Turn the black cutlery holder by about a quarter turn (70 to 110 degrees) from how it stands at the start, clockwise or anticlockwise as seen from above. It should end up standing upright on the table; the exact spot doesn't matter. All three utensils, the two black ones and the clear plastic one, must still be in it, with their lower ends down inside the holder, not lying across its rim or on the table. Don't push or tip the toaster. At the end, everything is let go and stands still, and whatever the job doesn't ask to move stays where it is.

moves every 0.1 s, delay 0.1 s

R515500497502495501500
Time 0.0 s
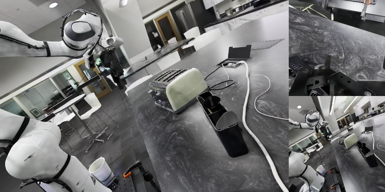C518 R460530410498595467454528584087e371445356

R530501495503491501500
R542501493504487502500
R550503490505485502500
R553504490505484502500
R552504490505484502500
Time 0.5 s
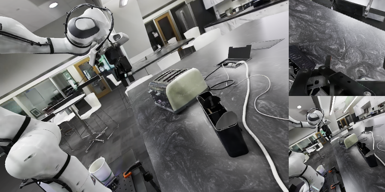C518 R469530409499596472444523580087e375445357

R552505490504484502500
R553505491504483502500
R552506491504484502500
R552508491504483502500
R553509490504483502500
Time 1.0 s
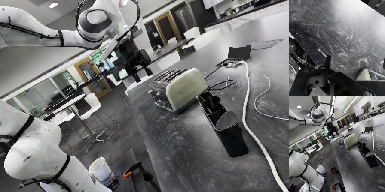C518 R487532405501598479429516569087e384444359

R552510490504484501500
R552512491504484501500
R552514491505483502500
R550515492505483502500
R549518493505484502500
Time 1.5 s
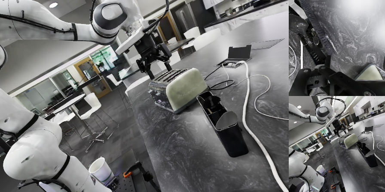C518 R504536402503599484417511554087e396444361

R548521495506484503500
R545522496507484503500
R544526497507484503500
R542528497507484502500
R539528497507485502500
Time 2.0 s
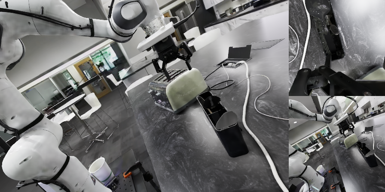C518 R520544398502599490407505537087e409447364

R529522499506489502500
R523520500505491501500
R519518501505492501500
R516517501505492501500
R514515500505493501500
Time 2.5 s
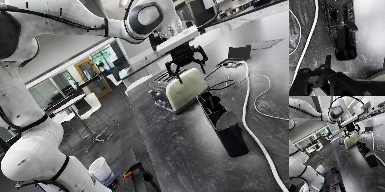C518 R528553397500600495403501524087e419450366

R512513500504494500500
R511511500504495500500
R509510501504496500500
R509509501504496500500
R509509500504496500500
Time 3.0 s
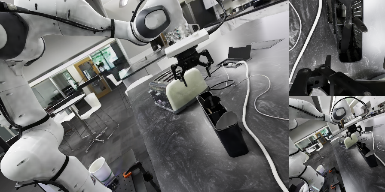C518 R531557397499600497402500518087e423452367

R509508500503496500500
R507506500503497499500
R506503501503498499500
R504502501503499499500
R503500501
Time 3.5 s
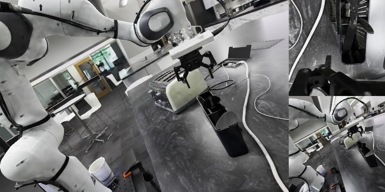C518 R533559397499600497401499515087e425453367

R503500501
R503500501
R502501500
hold
hold
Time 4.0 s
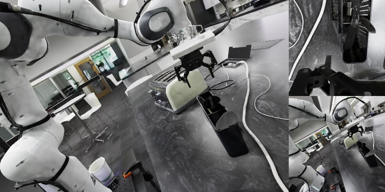C518 R534559397500600500401500515087e425453367

hold
R499501502
hold
hold
hold
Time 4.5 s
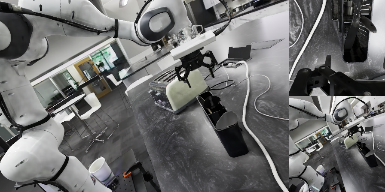C518 R534560397500600500401500514087e425453367

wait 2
R496514497
R492528495500498500500
R491539495
R492540496499497501500
R494535497
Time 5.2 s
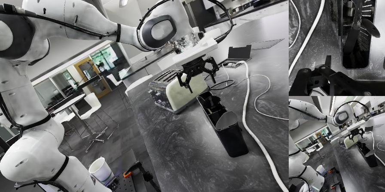C518 R532567396500600500401500513087e426454367

R497522499
R498516499
R499513499
R498512498
R498512498
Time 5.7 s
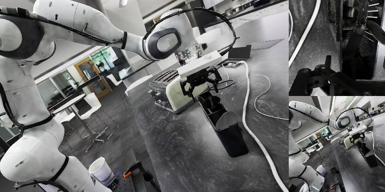C518 R532576396499600500401499512087e430456368

R498512498
R498511498
R498510498
R499510498
R499507498
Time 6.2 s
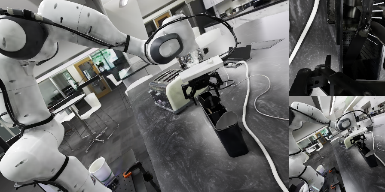C518 R532580396499600500401499513087e431457368

R499504498
R498502498
R498500498
R498500498
R499500498
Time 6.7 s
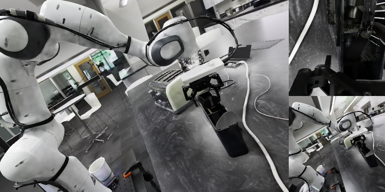C518 R532582396499600500401499512087e432458368

R499499498
R499499498
R499499498
R499499498
R499498499
R499498499
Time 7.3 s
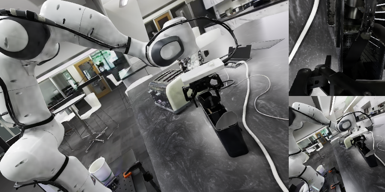C518 R531582396499600499401499511087e432458368

R499498500
R499498500
hold
hold
hold
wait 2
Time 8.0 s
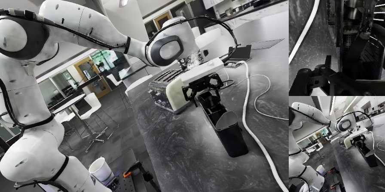C518 R531581396499600499401499511087e432457368

R500500500500500500460
R500500500500500500460
R500500500500500500460
R500500500500500500460
R500500500500500500460
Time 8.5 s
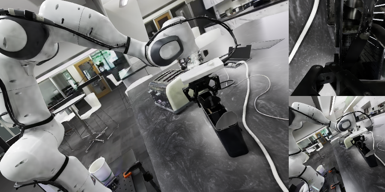C518 R531581396499600499401499511062e432457368

R500500500500500500460
R501500500500500500460
R501500500500500500460
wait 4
R501500500500504500490
R501499500500508500490
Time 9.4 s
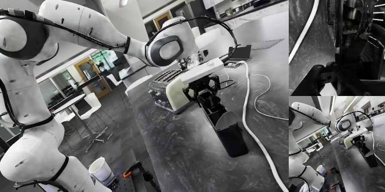C518 R531581395499600499401499511061e432457368

R501499500500516500490
R500498500500522500490
R500498500500530500490
R500498501500536500490
R500498502500539500490
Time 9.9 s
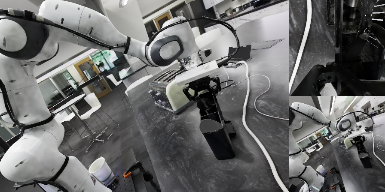C518 R531581395499600499406499535061e432457368

R500498503500541500490
R499498505501541499490
R499498506501542499490
R499499506502542500490
R499499506502543500490
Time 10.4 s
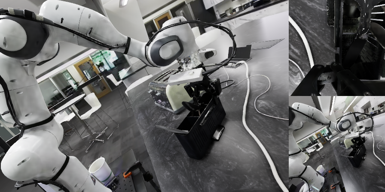C518 R532581394499600498435501576061e431457369

R499499505502543500490
R499499505502542500490
R499499506502538500490
R499499506502535500490
R499500507501529500490
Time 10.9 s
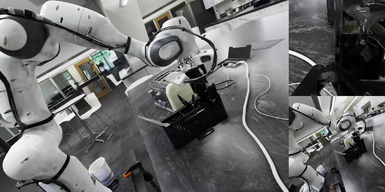C518 R531581394499600499481501598061e431457370

R499500507501525500490
R499500507502519500490
R499501506502515500490
R500501506502510500490
R500500505502506500490
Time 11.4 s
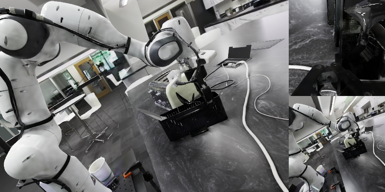C518 R531581394499600499507501600061e430457371

R499500506502504500490
R499500506
R499500506
R499500506
R500500504
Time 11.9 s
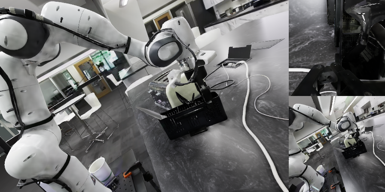C518 R531581395499600500511500599061e430457372

R500500502
hold
hold
R501501500500499500527
R501501500500499500527
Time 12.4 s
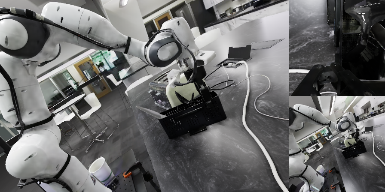C518 R531581396499600501512499599061e430457372

R501501500499499500527
R500501500499499500520
R500499500499499500510
R500496499
R500483499
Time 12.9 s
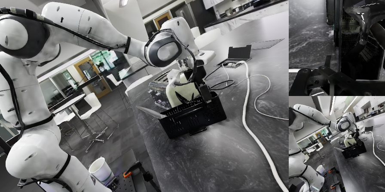C518 R531581396499600501512499599088e430457372

R501470498
R500450498
R498435497
R496429496
R495429494497500502500
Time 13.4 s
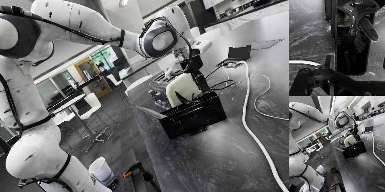C518 R532569397501600503511497599087e426454370

R495442493497500502500
R496454493497500502500
R497473493496500502500
R498487492496500503500
R498495492495500503500
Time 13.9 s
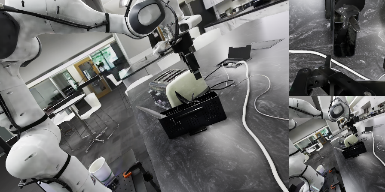C518 R532550398502600504511495599087e418450367

R498498493495500503500
R499498493496500502500
R500498493496501502500
R500498495497501502500
R501499497
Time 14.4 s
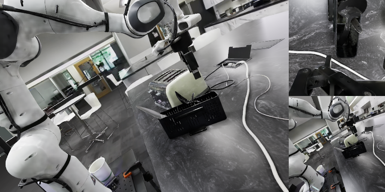C518 R531549396500600502511498599087e418450367

R502500499
R503502499
R502503500
R501502500
hold
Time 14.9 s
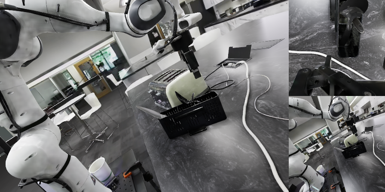C518 R531549396499600501511500599087e419450367

hold
hold
hold
hold
hold
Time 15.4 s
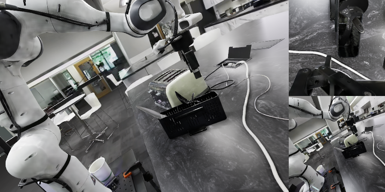C518 R531549396499600500511500599087e419451367

hold
hold
hold
hold
hold
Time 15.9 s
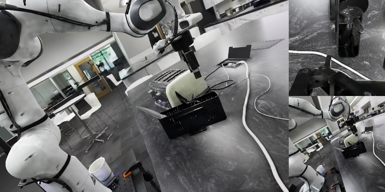C518 R531549396499600500511500599087e419451367

hold
hold
hold
hold
hold
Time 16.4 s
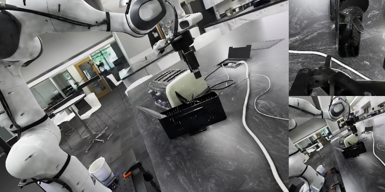C518 R531549396499600500512500599087e419451367

done
